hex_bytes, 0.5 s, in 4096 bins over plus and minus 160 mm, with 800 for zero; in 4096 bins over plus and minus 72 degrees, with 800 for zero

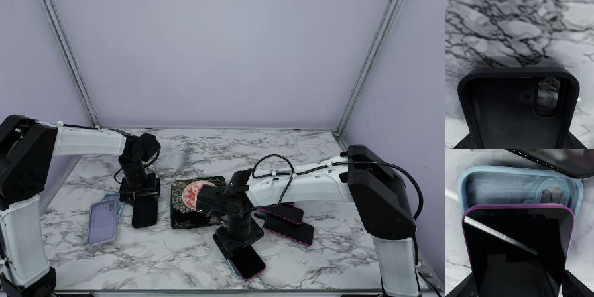R 53 624 323, 5 100 2, 85 -5 52, 72. L -245 627 482, 4 100 0, 98 -4 20, 74. Camera 652, 1 64 77, 100 -2 0

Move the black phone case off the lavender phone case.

8027FC8028048008006297FE7F7801803808800008
